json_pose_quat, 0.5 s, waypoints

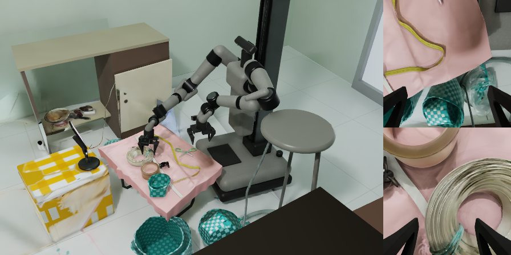R 558 19 52, 16 30 -94, 90 -43 2, 63. L 305 171 178, 1 -1 -100, -100 2 -1, 89. Camera 833 1501 1242, -28 -78 -56, -94 34 0
{"right": {"position": [0.558, 0.019, 0.052], "rotation": [0.086, -0.832, -0.526, -0.153], "gripper": 0.063}, "left": {"position": [0.305, 0.171, 0.178], "rotation": [0.003, 0.699, -0.715, 0.007], "gripper": 0.089}}

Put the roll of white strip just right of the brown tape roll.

{"right": {"position": [0.534, 0.005, 0.125], "rotation": [0.091, -0.831, -0.530, -0.145], "gripper": 0.064}, "left": {"position": [0.307, 0.174, 0.179]}}
